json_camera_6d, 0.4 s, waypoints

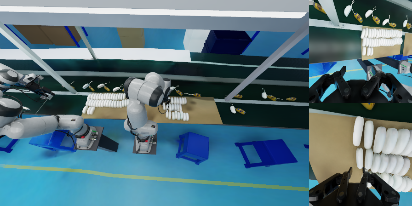R 107 28 1168, 0 68 74, 100 -5 4, 39. L -954 -66 948, 31 50 81, 95 -11 -29, 90. Camera 1084, 0 -51 -86
{"right": {"position": [0.107, 0.028, 1.168], "rotation": [-0.063, -0.735, 0.675, 0.998, -0.050, 0.039], "gripper": 0.039}, "left": {"position": [-0.954, -0.066, 0.948], "rotation": [0.053, -0.856, 0.514, 0.950, -0.115, -0.289], "gripper": 0.090}}

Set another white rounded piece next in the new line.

{"right": {"position": [0.112, 0.014, 1.177], "rotation": [-0.070, -0.751, 0.656, 0.997, -0.063, 0.035], "gripper": 0.040}, "left": {"position": [-0.954, -0.066, 0.948], "rotation": [0.054, -0.856, 0.514, 0.950, -0.114, -0.289], "gripper": 0.090}}
